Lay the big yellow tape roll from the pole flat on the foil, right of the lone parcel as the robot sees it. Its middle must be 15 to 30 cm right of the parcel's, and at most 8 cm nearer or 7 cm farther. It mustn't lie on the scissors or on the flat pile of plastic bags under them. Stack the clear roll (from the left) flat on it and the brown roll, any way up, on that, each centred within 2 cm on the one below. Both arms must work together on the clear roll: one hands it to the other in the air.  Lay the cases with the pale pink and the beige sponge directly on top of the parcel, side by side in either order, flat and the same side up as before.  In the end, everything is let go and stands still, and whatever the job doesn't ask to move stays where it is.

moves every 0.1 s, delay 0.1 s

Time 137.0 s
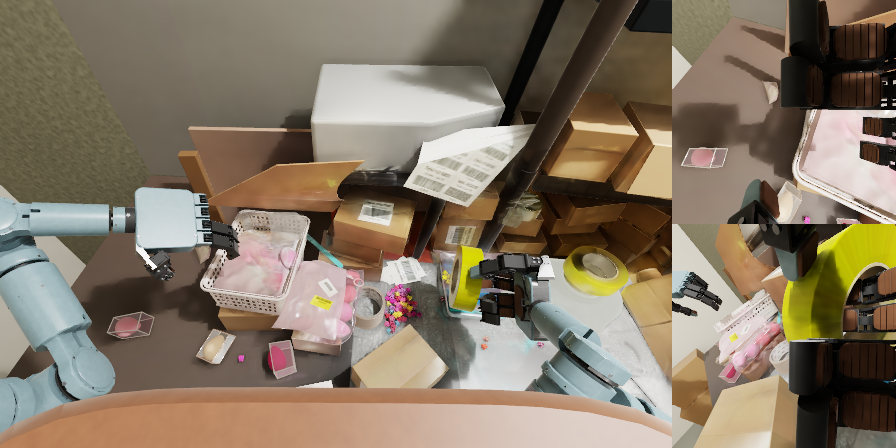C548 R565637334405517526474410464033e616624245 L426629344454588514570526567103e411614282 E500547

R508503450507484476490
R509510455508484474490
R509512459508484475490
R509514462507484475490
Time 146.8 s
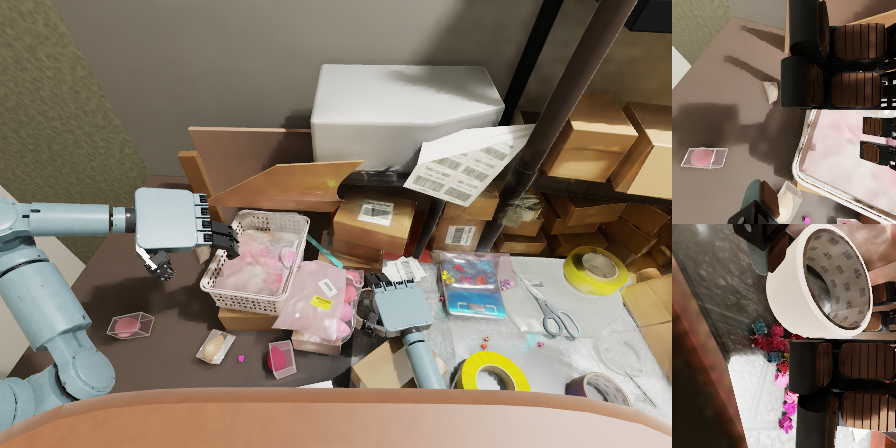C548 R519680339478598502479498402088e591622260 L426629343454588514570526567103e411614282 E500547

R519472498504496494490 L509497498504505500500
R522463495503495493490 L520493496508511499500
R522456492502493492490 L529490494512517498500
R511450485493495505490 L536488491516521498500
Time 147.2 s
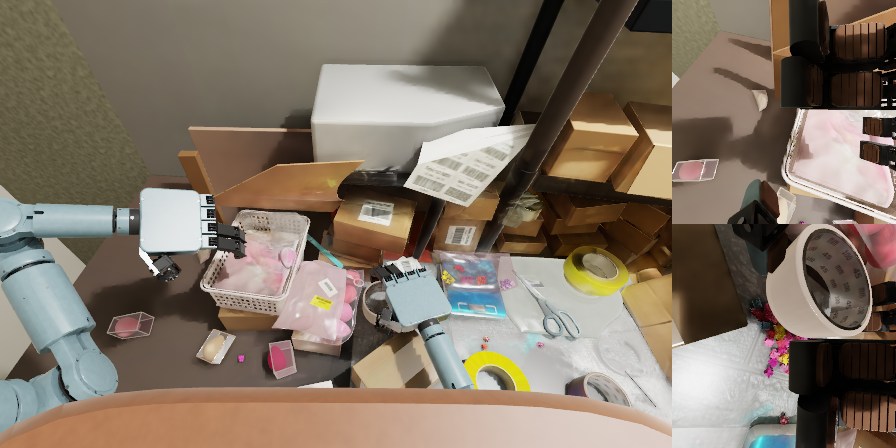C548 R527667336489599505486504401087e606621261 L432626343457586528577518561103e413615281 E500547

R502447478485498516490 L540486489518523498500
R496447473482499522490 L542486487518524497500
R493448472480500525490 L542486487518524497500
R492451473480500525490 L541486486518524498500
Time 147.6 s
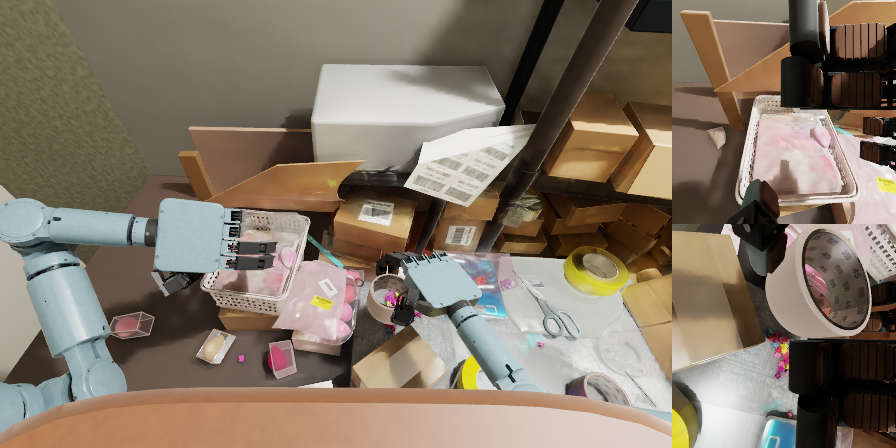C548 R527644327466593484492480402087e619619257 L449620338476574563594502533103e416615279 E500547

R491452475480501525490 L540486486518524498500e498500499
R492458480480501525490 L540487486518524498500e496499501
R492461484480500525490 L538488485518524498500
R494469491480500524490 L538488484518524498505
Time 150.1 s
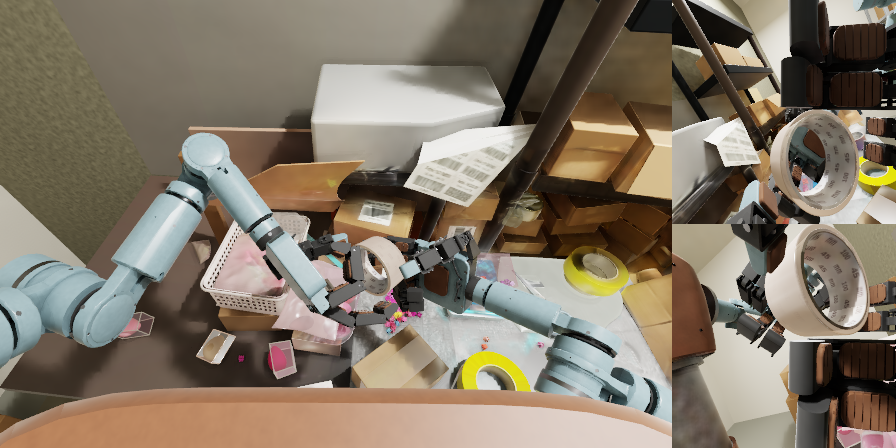C548 R519610324420465450557431456087e622621251 L508606324577500563563514423108e424590296 E500547

L504501503
hold
L500500500500500500460
L500500500500500500460
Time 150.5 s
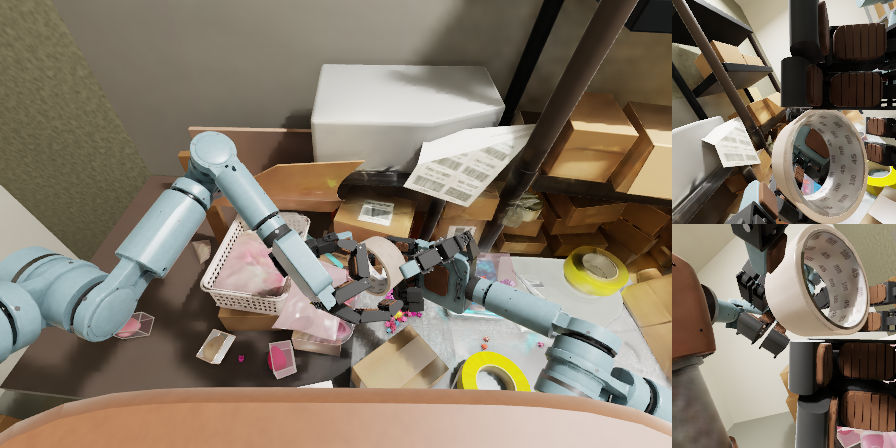C548 R519610324420465451557431456088e622621251 L509606325578500563562514423097e425588297 E500547

L500501501500499500460
L500501500500500500460
L500500500500500500460
L500500500500500500460
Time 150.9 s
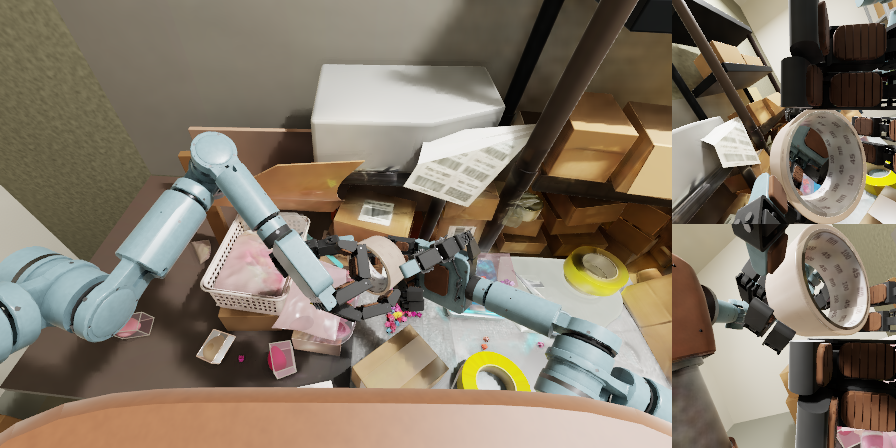C548 R519610324420465451557431456087e622621251 L509606325578500563562515423086e425588297 E500547

hold
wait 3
R500501500500500500536
R500501500500500500536
R500501500500500500529
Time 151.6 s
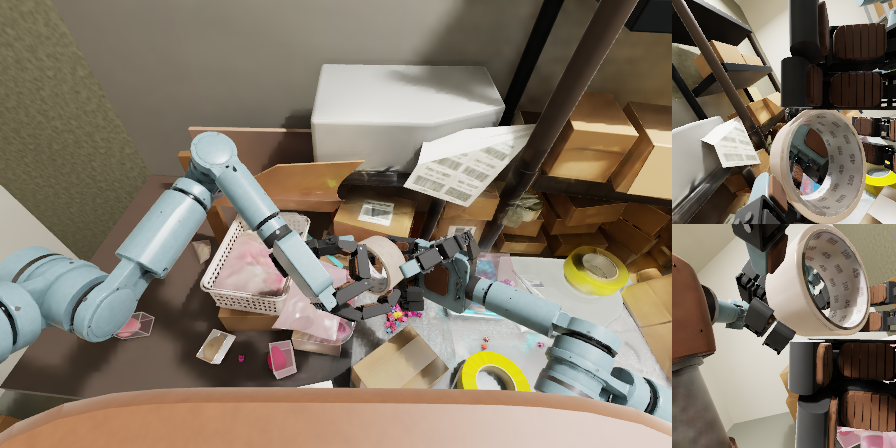C548 R519610324420465451557431456096e622621251 L509606325578500563562515423085e425588297 E500547

L500500500500500500460
L500500500500500500460
L500501500500500500460
hold
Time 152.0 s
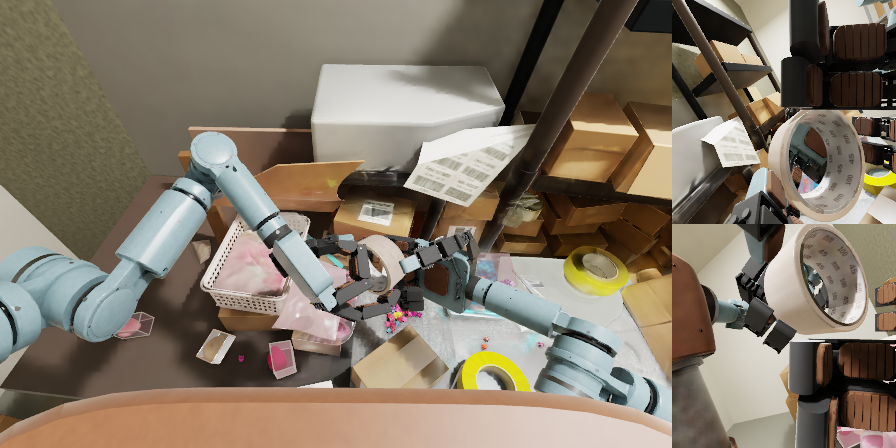C548 R519610324420465451557431456108e622620251 L509606325578500563562515423083e425588297 E500547

R505502504
R510503509
R519505518
R526507524
R522506520
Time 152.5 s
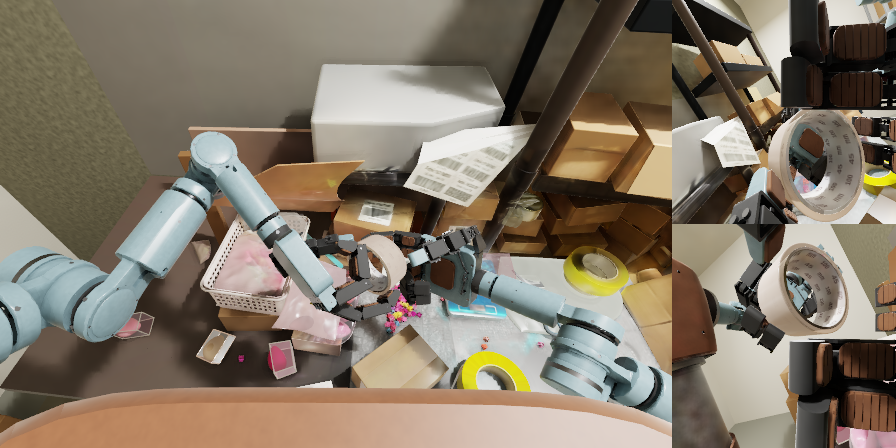C548 R524611329421464450558431456109e626618253 L509606325578500563562515423083e425588297 E500547

R515504514
R507502506
R502502502
hold
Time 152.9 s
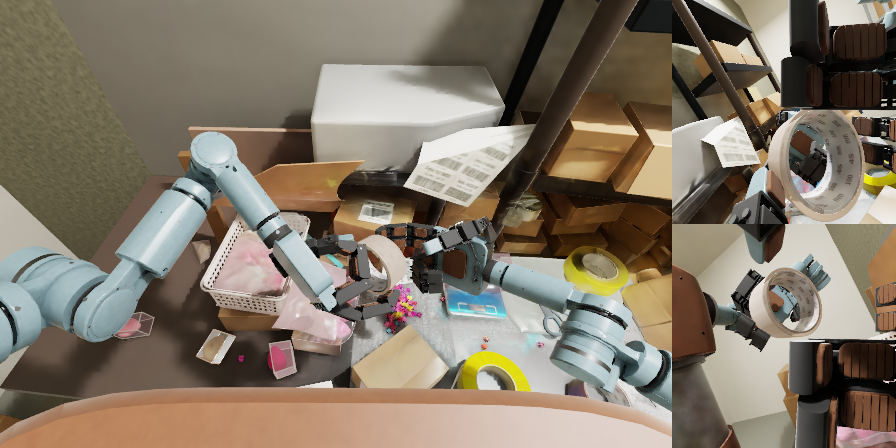C548 R530613334420465451558431456109e631615256 L509606325578500563562515423083e425589297 E500547

hold
L500503494497498500490
L501506487495496501490
L502513472490493501490
L503519460485489501490
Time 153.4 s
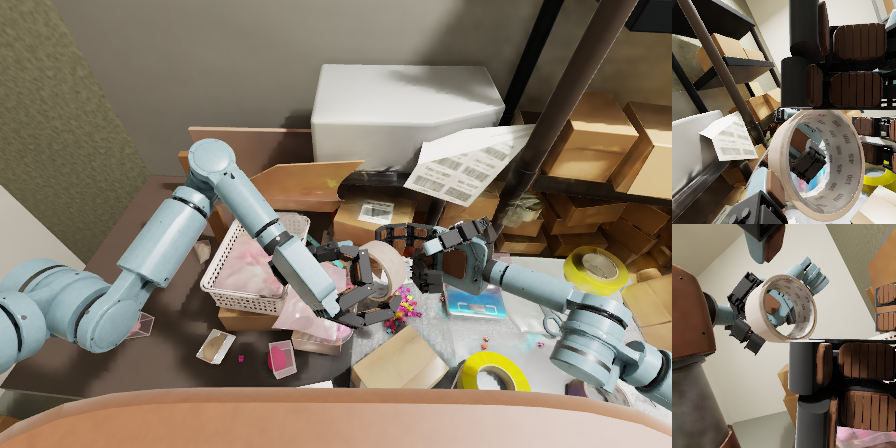C548 R530613334420465451558431456109e631615256 L509608321574506567566511426083e425594293 E500547

L504528454480486502490
L505533453476484502490
L507540471475483502490
L508546489475482503490
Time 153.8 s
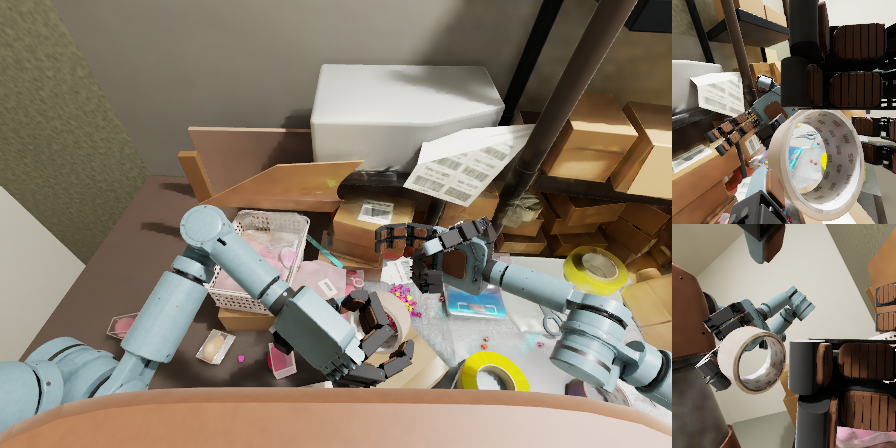C548 R530613334420465451558431456109e631615256 L511620304556532576581493442083e426612276 E500547

L507546503477484503490
L507543510480486502490
L505530509486490502490
L503519505491494501490
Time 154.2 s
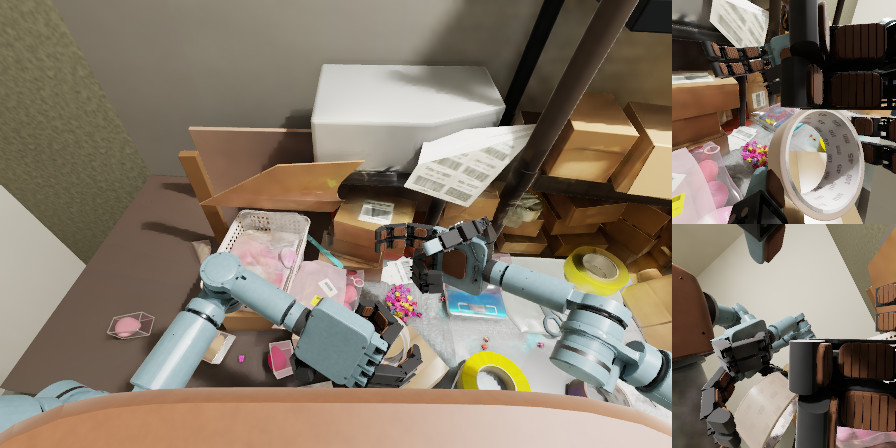C548 R530613334420465451558431456109e631615256 L514638305538558572592483466083e427617267 E500547

L501509503496498500490
L500503500
hold
hold
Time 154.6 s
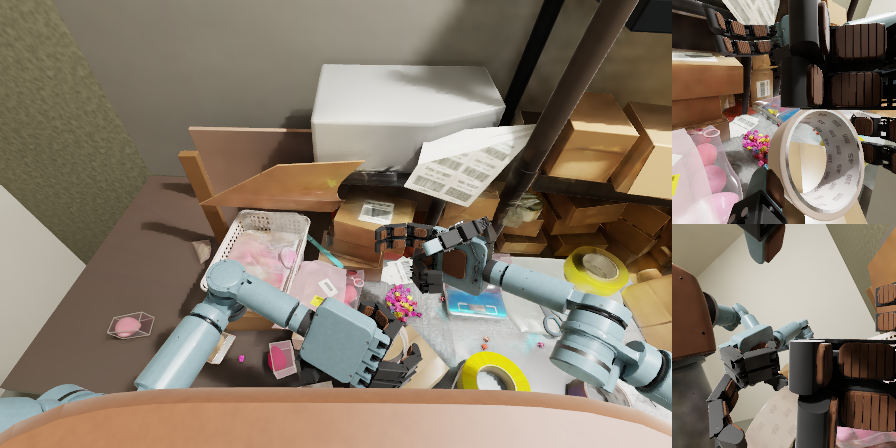C548 R530613334420465451558431456109e631615256 L514642306535562570594482470083e428617266 E500547

hold
B499496500
B497491500
B495487500
B494483500
B493482500
B493482500
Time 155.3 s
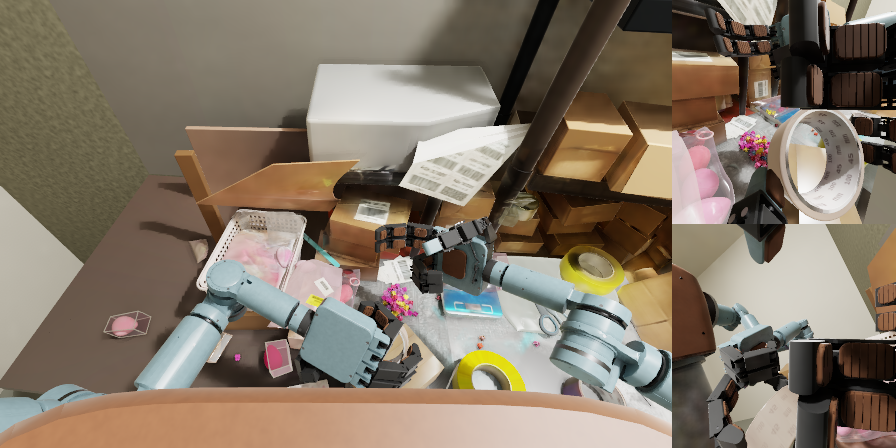C549 R531614334421465450558431456109e632616256 L515643306534562571594482471083e429618266 E500547

B493482500
B493482500
B493482500
B493482500
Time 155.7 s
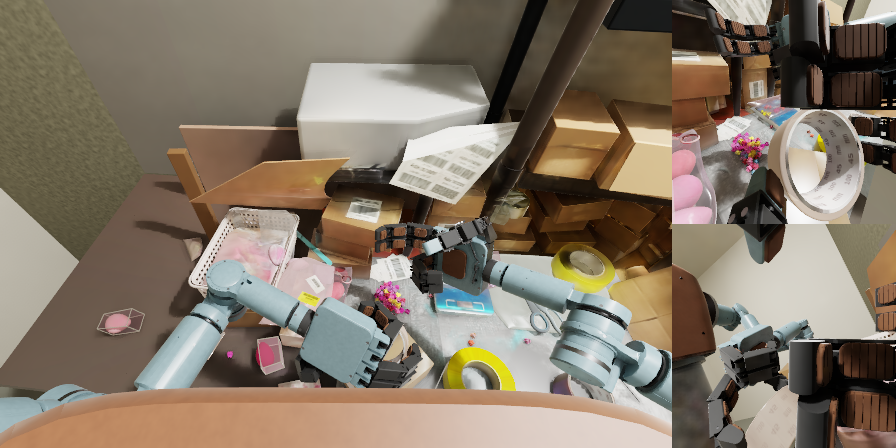C548 R530611335421465450558431457109e632613259 L515640307534562571594482471083e430615266 E500547

B493482500
B493482500
B493482500
B493483500
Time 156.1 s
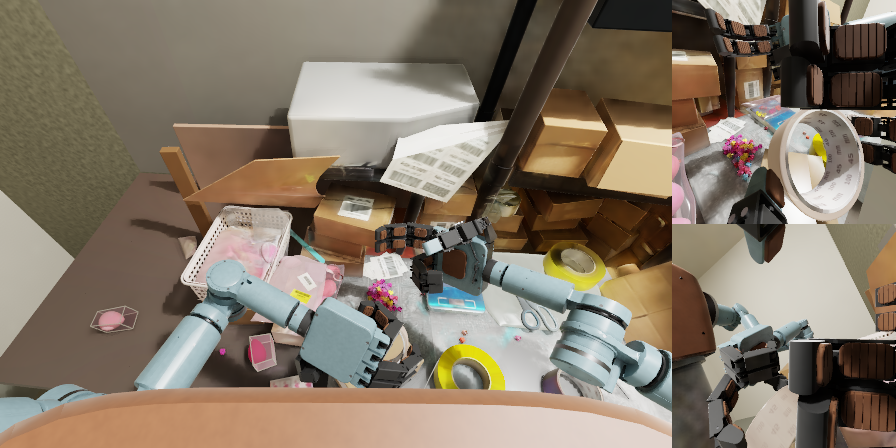C549 R531614335421465450558431456109e633615257 L516643306534562571594482471083e430618266 E500547

B493483500
B494483500
B494482500
B493482500
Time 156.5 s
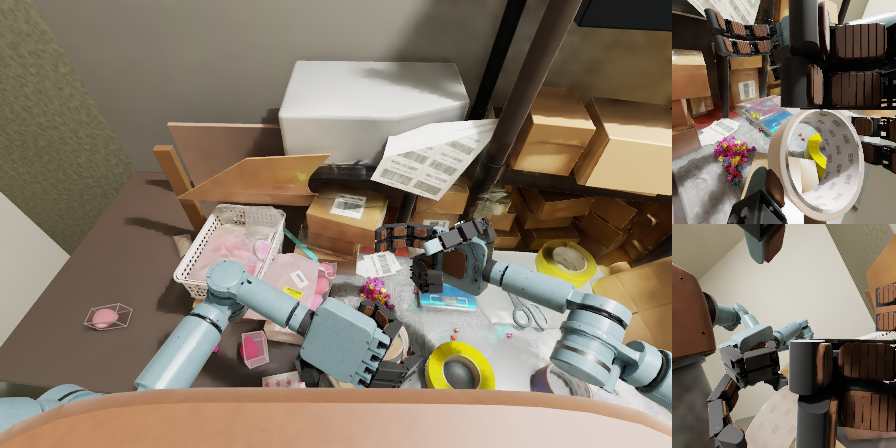C549 R532613330421465450558431456109e634615253 L517642302534562571594482471083e431618261 E500547

B493482500
B493482500
B493482500
B493482500
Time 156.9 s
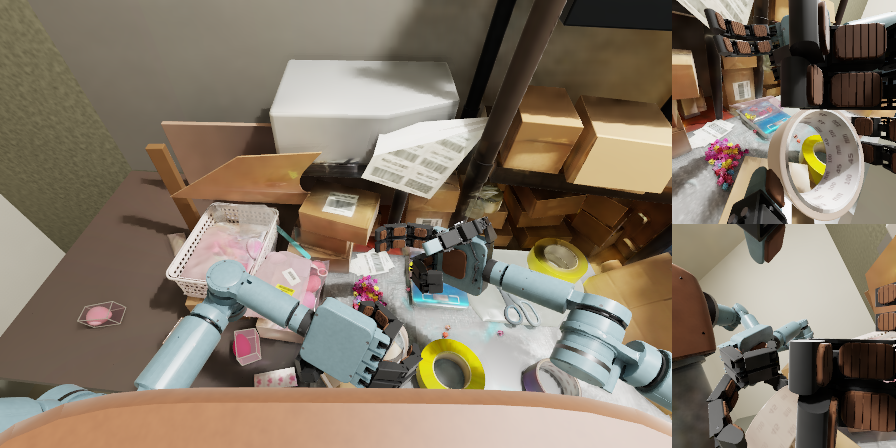C549 R530615330421465450558431456109e631616253 L515644302534562571594482470083e429619262 E500547

B493482500
B493482500
B493482500
B493483500
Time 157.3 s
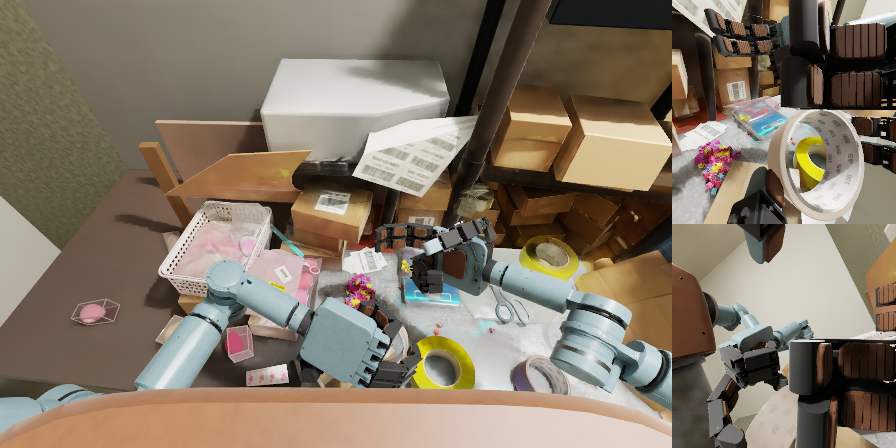C549 R528613337421465449558431457109e630615261 L513642309533562571594482472083e428617267 E500547

B493483500
B493483500
B493482500
B493482500
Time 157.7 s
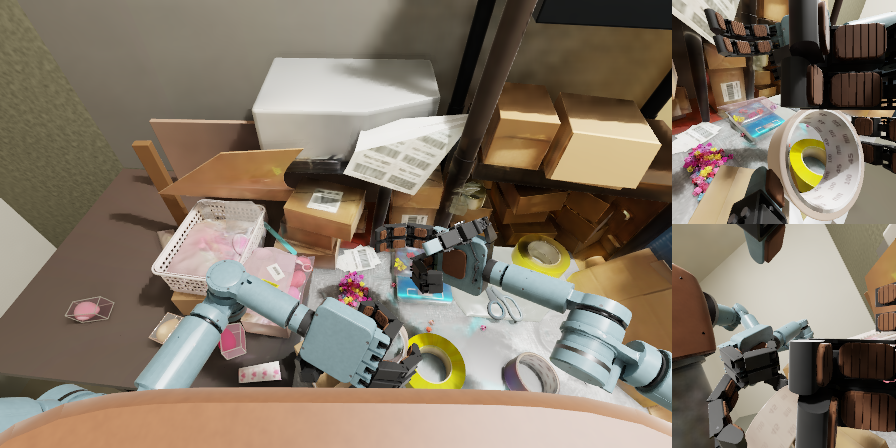C548 R534613334421465450558431456109e636614257 L519642306534562571594482471083e433617266 E500547

B493482500
B493482500
B493482500
B493482500
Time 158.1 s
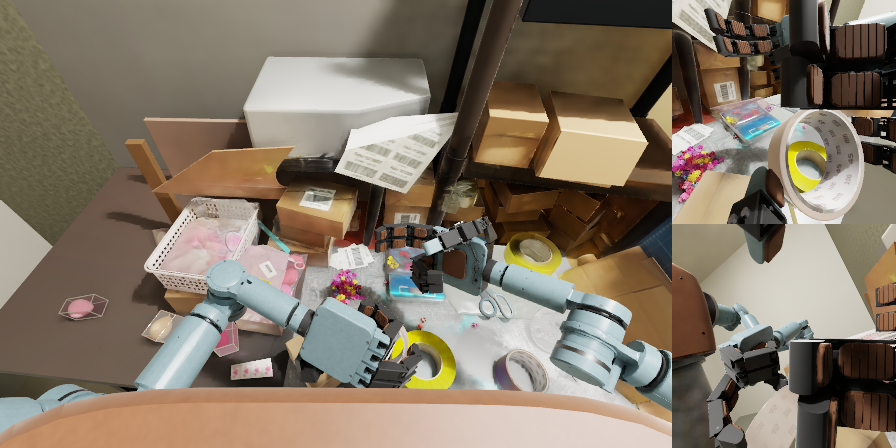C549 R536612334421465450558431456109e637614257 L520641306534562571594482471083e434616266 E500547

B493482500
B493482500
B493483500
B493483500
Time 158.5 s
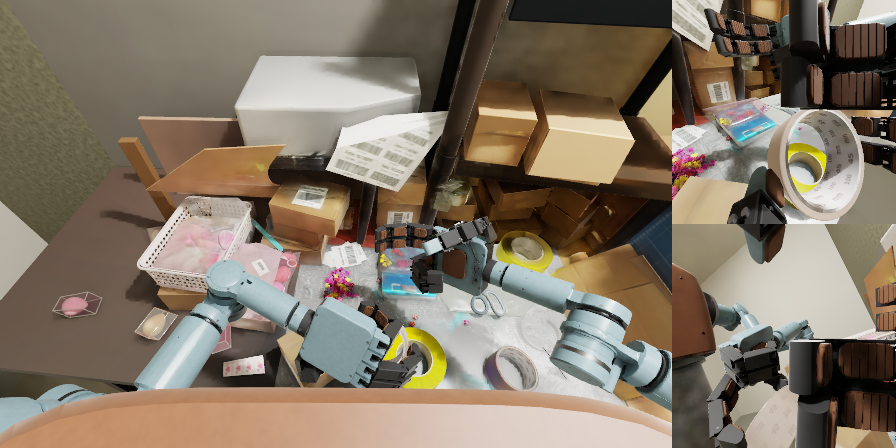C549 R530614332420465451558431456109e631616254 L515643304534562570594482470083e429618264 E500547

B493483500
B493482500
B493482500
B493482500
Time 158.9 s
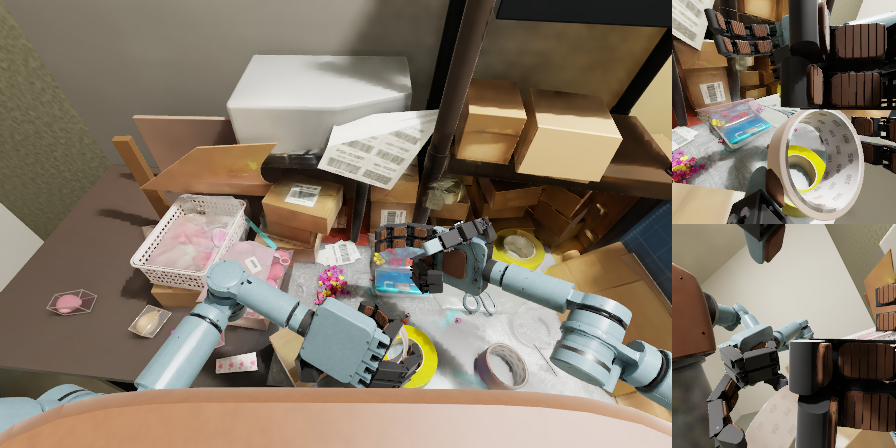C549 R530614334421465449558431457109e632616258 L515643306533562571594482472083e429618264 E500547

B493482500
B493482500
B493482500
B493482500
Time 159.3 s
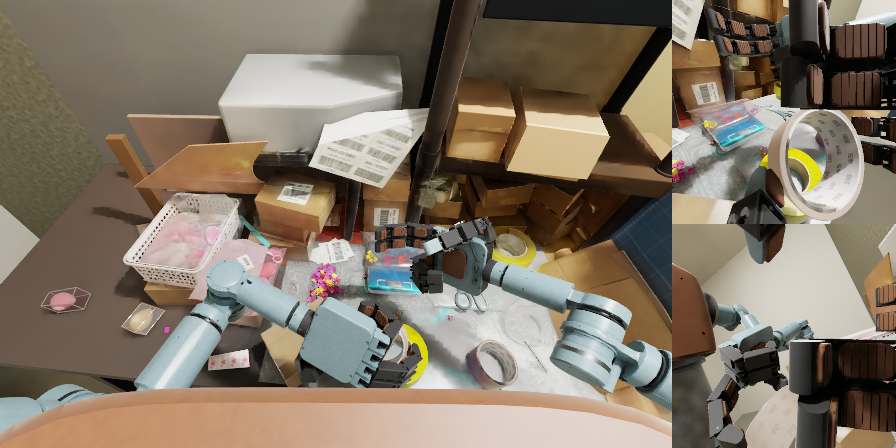C548 R536614336421465450558431456109e637616259 L520643308534562571594482471083e435618268 E500547

B495487500
B497492500
hold
hold
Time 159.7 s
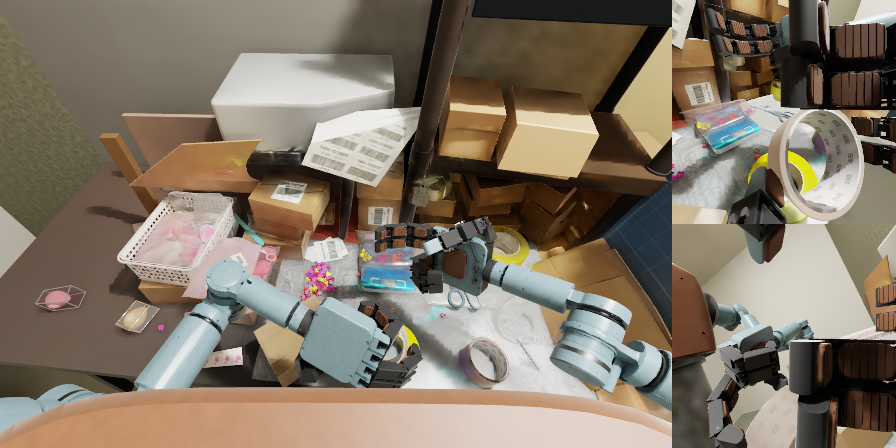C549 R527610336421465450558431456109e629612259 L512639308534562571594482471083e426615267 E500547

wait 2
R503503500501501496500
R506506501503501493500
R512512501505502486500
R517518502507504479500
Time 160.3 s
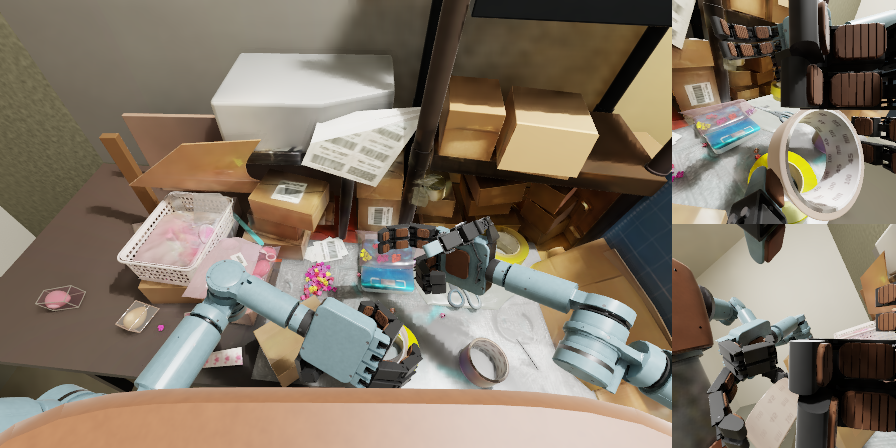C549 R531615335418473450551428454109e632613257 L514641306534562571594482471083e428617266 E500547

R522520503510504475500 L501499505498498501490
R525522504511504472500 L502498509495496501490
R527523502511505471500 L505495519491491500490
R528523499511505471500 L507494528487488501490
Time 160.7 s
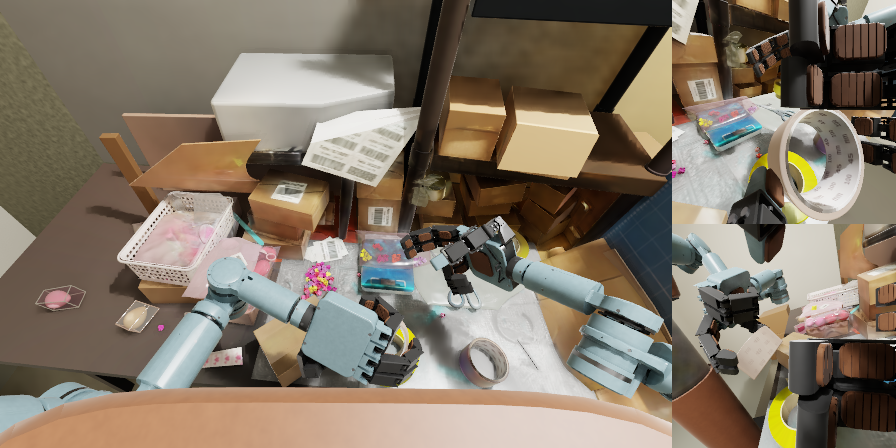C549 R541624336412515455518422440109e635611257 L514641309530566568595481477083e429615267 E500547

R528525494511504471500 L509494533483485501490
R528527490511504471500 L510494535480482501490
R528530484510505471500 L510503524479481501490
R527532479510505471500 L509511513479481501490
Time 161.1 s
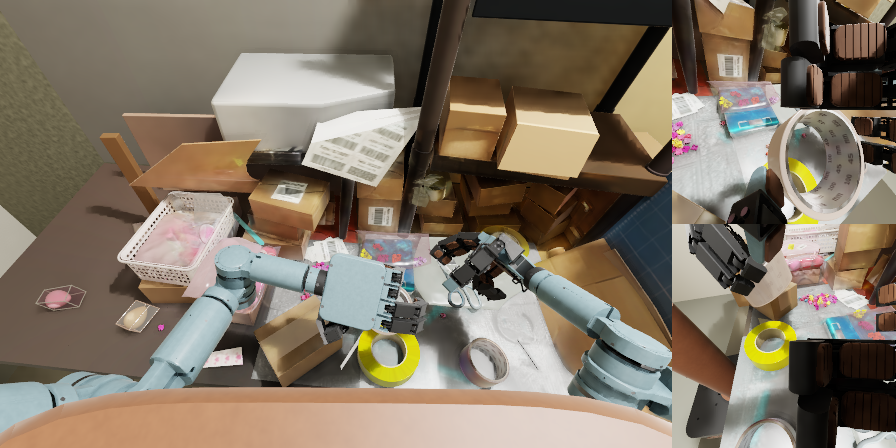C549 R554635333427559467479434428109e636611256 L518639322513584553598481506083e435611270 E500547

R527535473510504471500 L506524497479481502490
R527536468510504471500 L505532486479481502490
R527538464510505471500 L504533481482484501490
R526539461510504471500 L503530481485487501490e500511472
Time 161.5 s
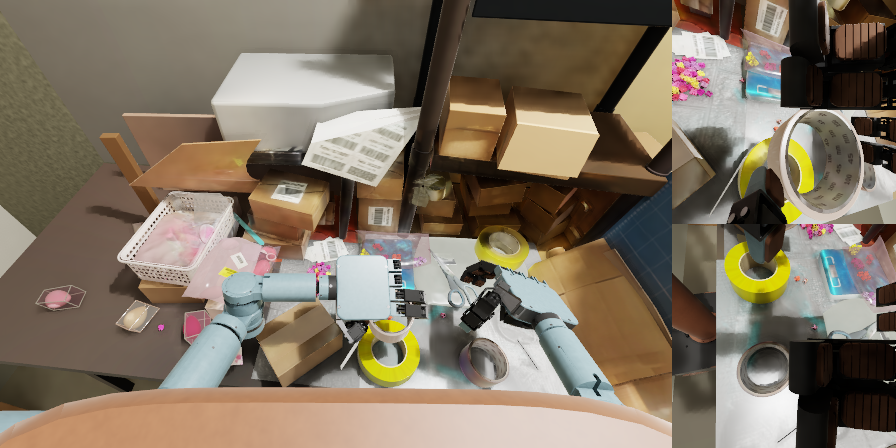C549 R567649322459590484449463422110e633615248 L521649321499597526592491538082e439613261 E500547

R522534464509503474500 L502521486489491500490e496509483
R519529468508503477500 L501513491494495500490
R513520478505502484500 L501507496497498501490
R507512486503501491500 L501502498
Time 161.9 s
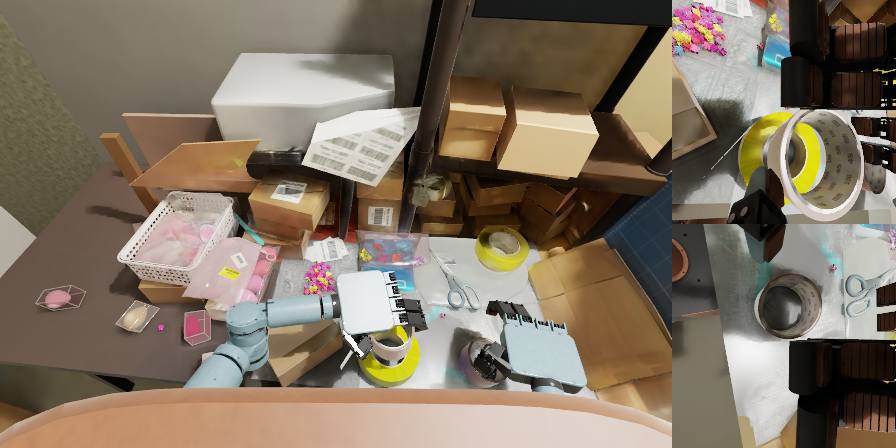C549 R576662308494600497437494422110e627620240 L521657317496599511587498550082e439616254 E500547

R503505494502501496500
R500502498 Le495503501
Le496503501
hold
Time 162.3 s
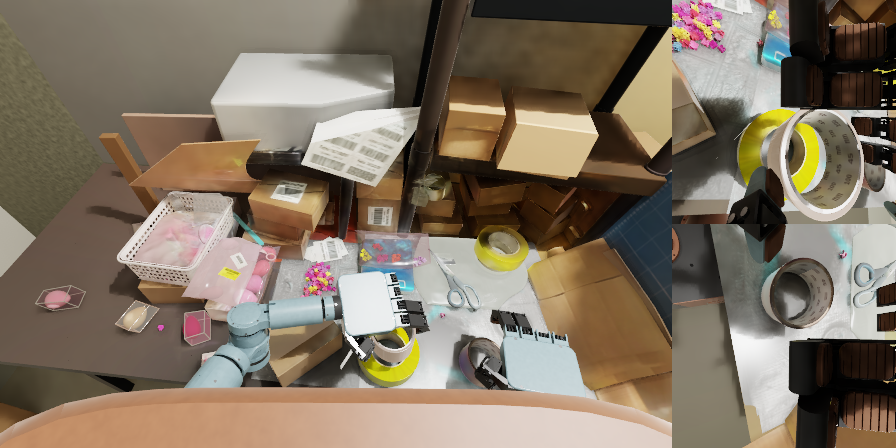C549 R577664305500600499436500423110e625621238 L522656316496599511587498550082e438616254 E500547

hold
hold
hold
L500506500
L500512499500500499490
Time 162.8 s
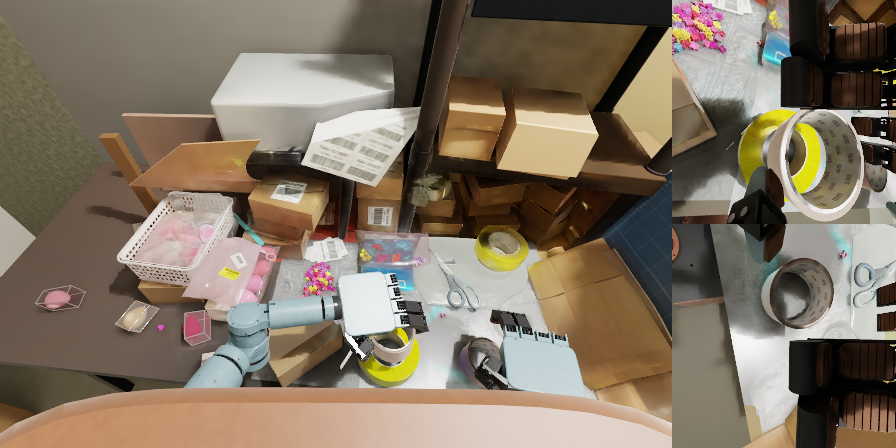C549 R577664305500600499436500423110e625621238 L522657316496599511587498550082e438616254 E500547

L501516498
L501519499500499499490
L500517499
L500515499
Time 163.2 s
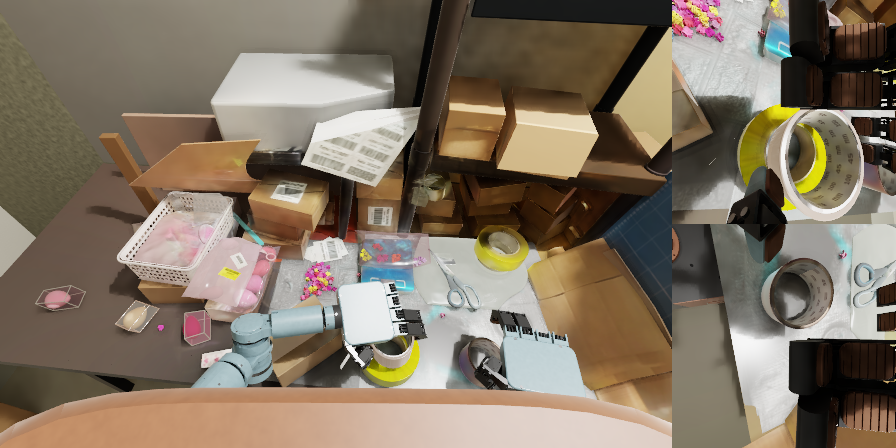C549 R577664305500600499436500423110e625621238 L522664315497599512587497550082e438616255 E500547

L500512500e494501508
L500508500e494501507
L499505499
L500502500
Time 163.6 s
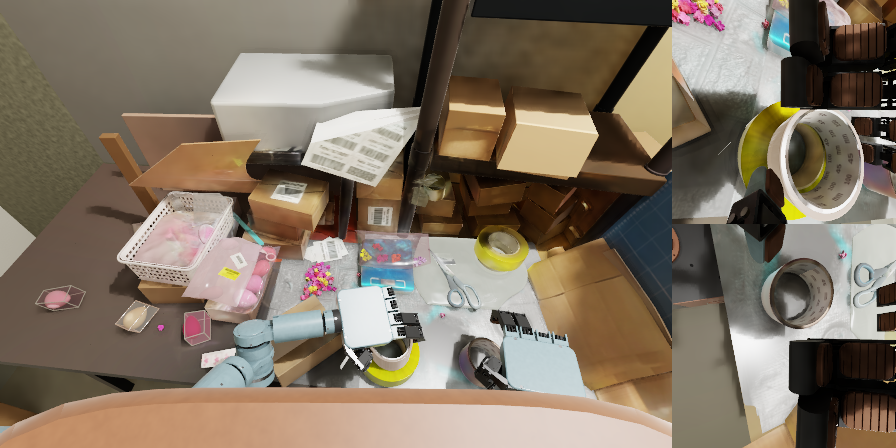C549 R577664305500600499436500423110e625621238 L522668316497599512586496551083e437616257 E500547

hold
hold
L500500500500500500539
L500500500500500500539
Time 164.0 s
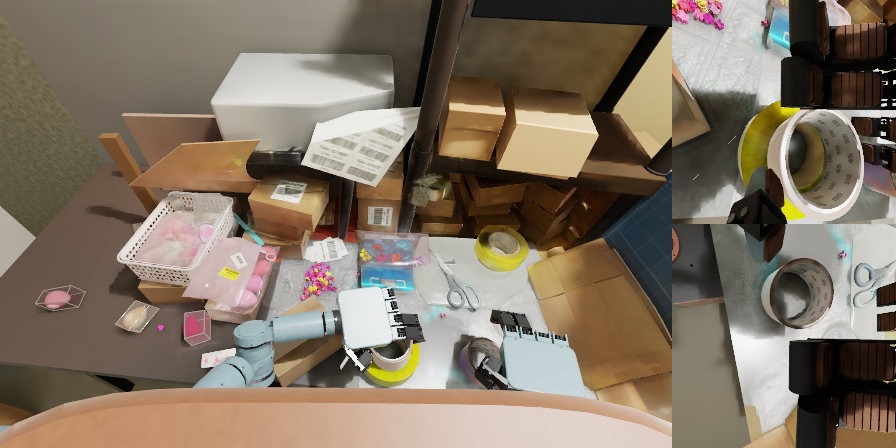C549 R577664305500600499436500423110e625621238 L522668315497599512586496550083e437616257 E500547

L500501500500500500531
hold
hold
hold
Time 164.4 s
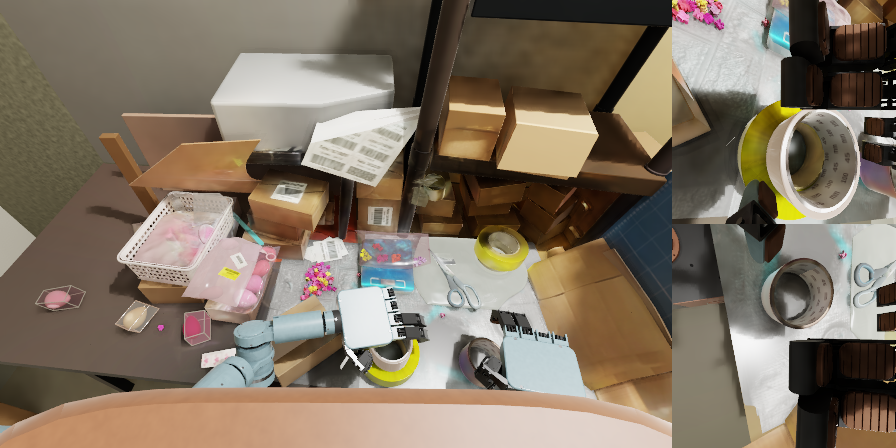C549 R577664305500600499436500423110e625621238 L522668316497599512586496550106e437616257 E500547

hold
L500493500
L500486500
L500475501
L500467500
L500473501
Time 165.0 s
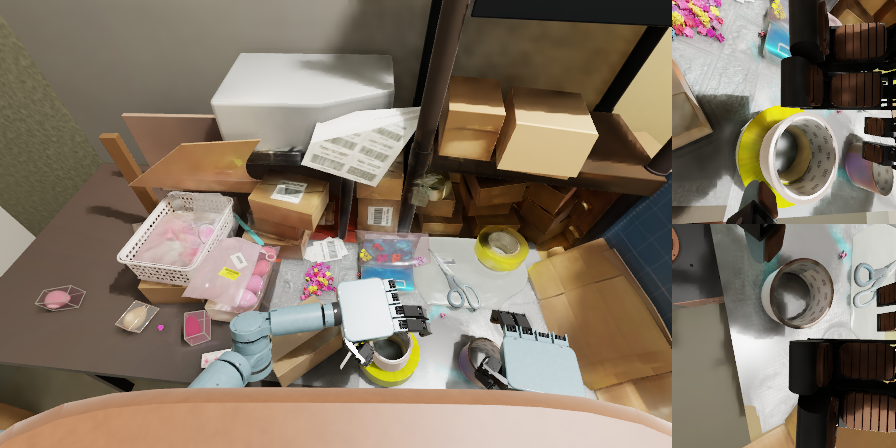C549 R577664305500600499436500423110e625621238 L522659316498599511586497551106e436617255 E500547

L500482501
L499492500
L499498500e495502502
Le495502503
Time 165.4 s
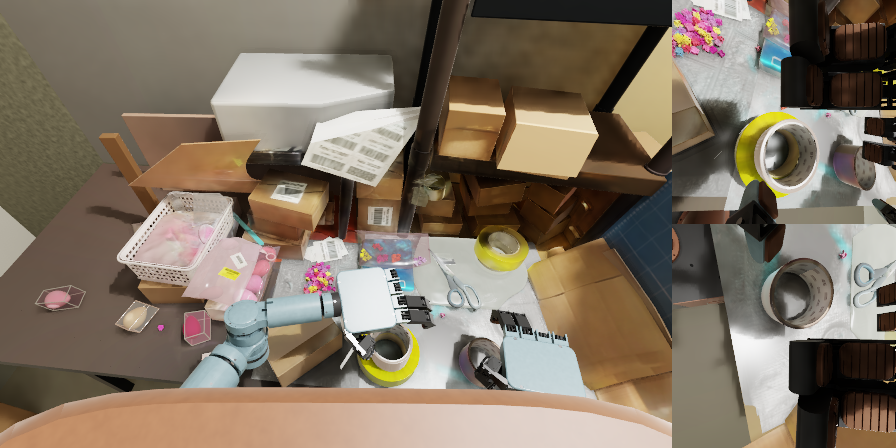C549 R577664305500600499436500423110e625621238 L522653316498599511586496551107e436618254 E500547

hold
hold
hold
R500506501 L495499496500498500500
R500511501 L489497492500495500500
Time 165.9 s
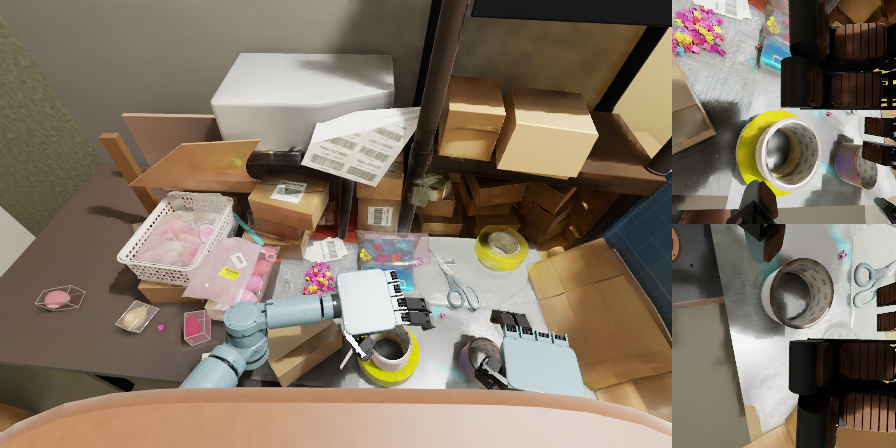C549 R577664305500600500436500423110e625621238 L521653316497599512586496551107e434619252 E500547

R501518501 L476493483500489500500
R500524501 L465490476499484500500
R500525501 L451492482499478501493
R500524500 L440492493500473501493
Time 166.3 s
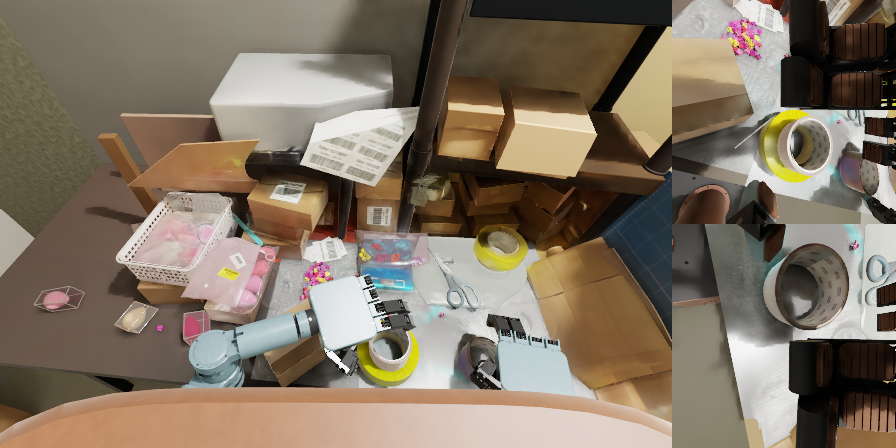C549 R578671306500600500436500423110e623621238 L512649311496599510577497564107e430623237 E500547

R500519500 L437494499499472501494
R500514500 L437496502498472501500
R501507500 L438495505499473501500
R500502500 L438495505499473501500
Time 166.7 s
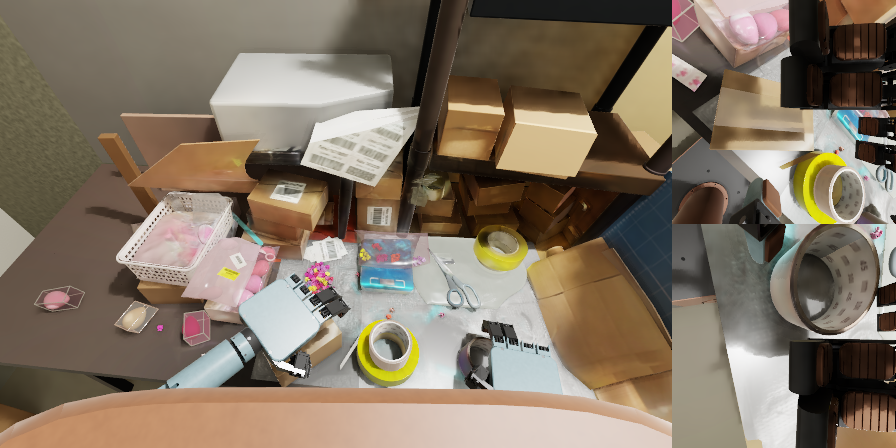C549 R578679306500600500436501423110e620623238 L482646311490599506540498592097e425620211 E500547

R500501500500500501460 L438496506499473501495e509481469
R500501500500500501460 L439496506499474500495e511482476
R500501499500500500460 L439496506499474499500
R500501499500500500460 L439496505499474500500
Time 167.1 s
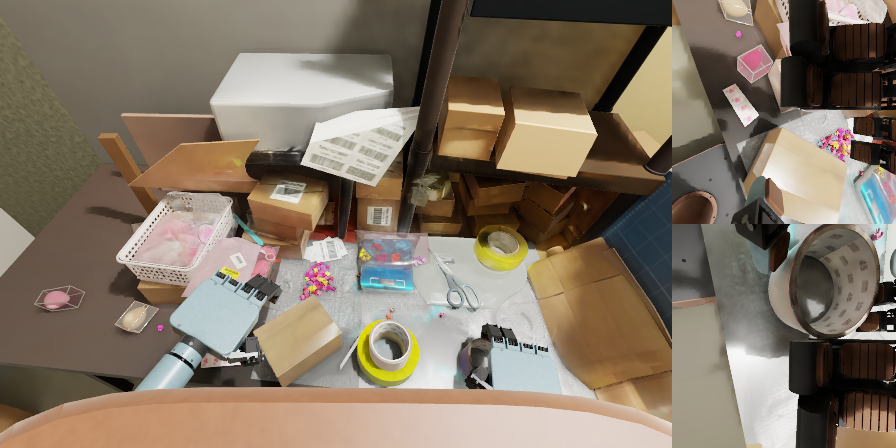C549 R577679306499600500436500423085e620623238 L455644315486599501501499600089e427613199 E500547

R500501500500500500460 L440497505499474500494
L439497505499474499494
L440498504500474499500
R500502500 L439502504500474500500
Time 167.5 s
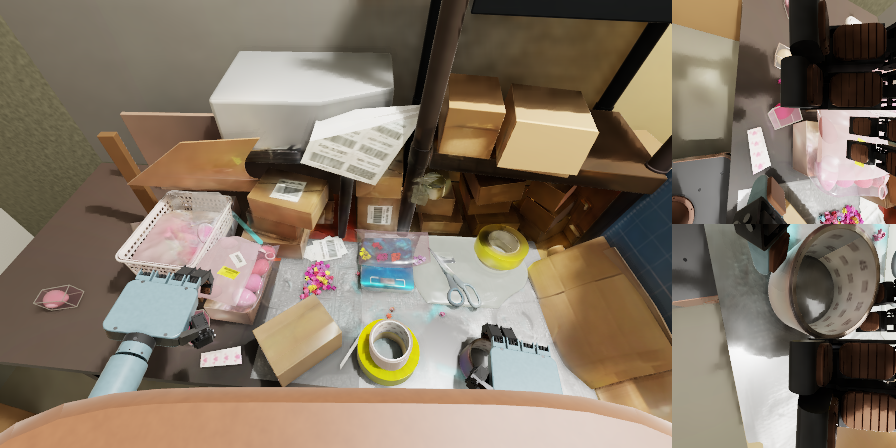C549 R577678309499600500437500423084e622622241 L428641319488599493461502592083e429611198 E500547

L438503506500474503494
L437505506499474502494e517509523
L439510508500474501500
L441516510500473500500
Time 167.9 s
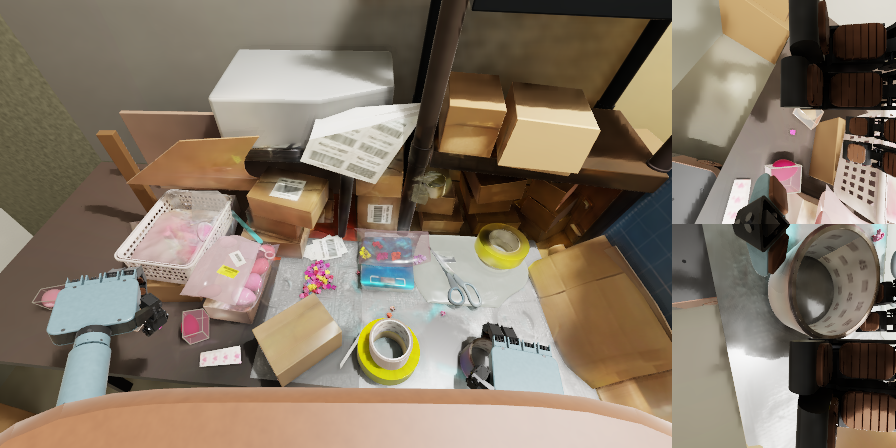C549 R577677309499600501437500423084e622622241 L401642321490599488428501569076e430615206 E500547

L450528516499478501500e501519542
L459538522500481500500
L468539523500486501500
L476538523500490502500
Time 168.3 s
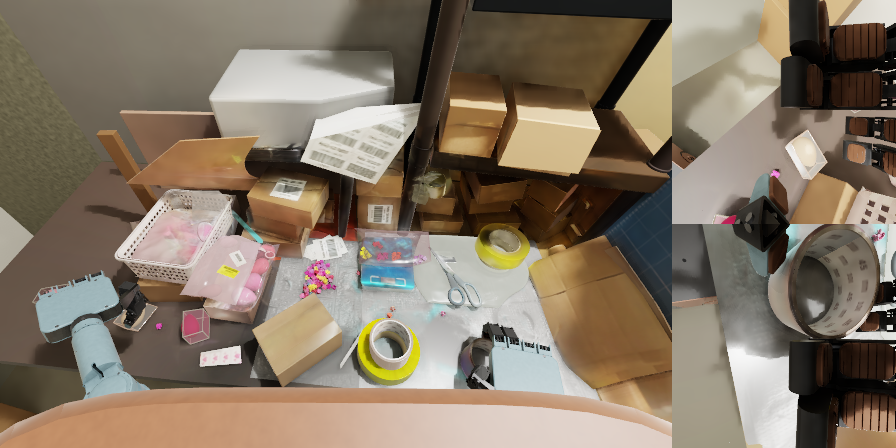C549 R577677309500600500437500423084e622622241 L382653326495599485411502545076e430622220 E500547

L484527517499493501500
L490515511499496501500
L496507505
L499502501
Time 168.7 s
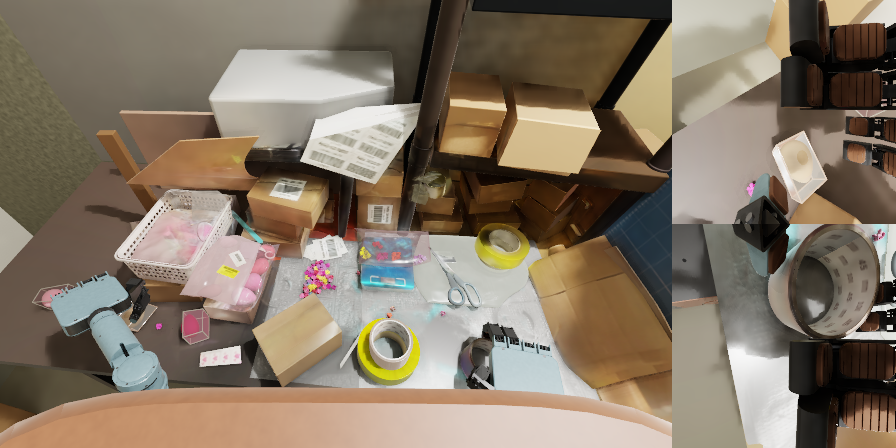C549 R577677309499600500437500423084e622622241 L375666333495598483406501534076e425626232 E500547

hold
hold
R498494500
R496488500
R489474501
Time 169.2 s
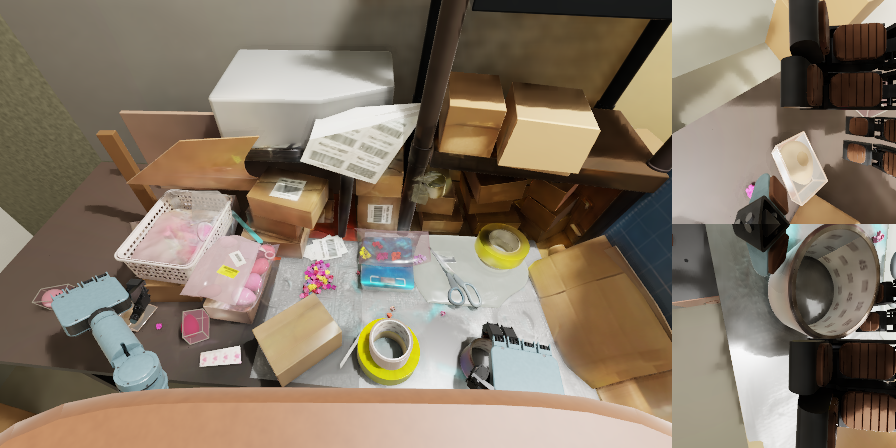C549 R577676308500600500437500422084e622622241 L375666333495598483406501534076e424626232 E500547

R484461502500499500490
R473455503500494501490
R465452505500491502490
R457455507500487502490
